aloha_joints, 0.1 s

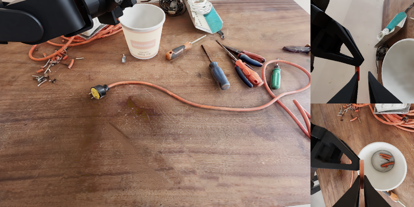R joints -97 9 88 -55 -122 21 86, 630 57 211, -24 47 -85, 88 -28 -39, 6. L joints 96 -47 -113 113 12 22 -22, 619 88 196, 78 -62 -6, -21 -17 -96, 16. Torso joints 140. Base. Camera 219 26 340, 50 -1 -87, 0 -100 0
[1.671, -0.828, -1.980, 1.976, 0.209, 0.391, -0.380, 0.16, -1.699, 0.161, 1.537, -0.954, -2.136, 0.373, 1.494, 0.06, 0.140, 0.000, 0.000, 0.000]

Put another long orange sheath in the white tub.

[1.668, -0.858, -1.972, 1.995, 0.195, 0.375, -0.377, 0.18, -1.700, 0.163, 1.537, -0.950, -2.139, 0.371, 1.496, 0.00, 0.140, 0.000, 0.000, 0.000]
